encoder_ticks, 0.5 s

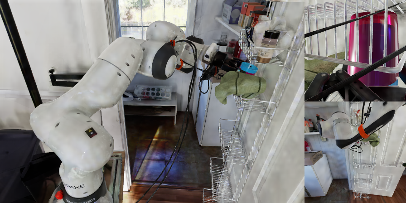R joints 49 56 4 -55 -83 87 113, 680 421 321, 71 -69 -15, 69 72 0, 77. Camera 179 -369 669, 6 84 -54, 100 -7 1
2611,2690,2089,1422,1107,3038,3332,77

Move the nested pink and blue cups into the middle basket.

2611,2687,2089,1417,1108,3039,3334,88
